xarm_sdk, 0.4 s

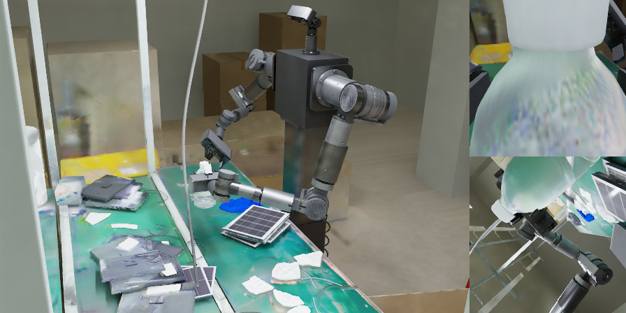R 341 -173 201, 40 90 -16, -67 16 -73, 80. L 429 -27 206, -9 -99 -9, -100 9 1, 70. Camera 951 1735 944, -32 -88 -34, -94 35 0
right.set_servo_cartesian([341.2, -173.0, 200.6, -102.8, 41.8, -32.2])
right.set_gripper_position(845)
left.set_servo_cartesian([429.2, -27.1, 205.9, 173.4, -84.7, -88.8])
left.set_gripper_position(748)

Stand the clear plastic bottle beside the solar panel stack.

right.set_gripper_position(847)
left.set_servo_cartesian([429.4, -27.4, 131.9, 172.8, -84.5, -88.4])
left.set_gripper_position(319)
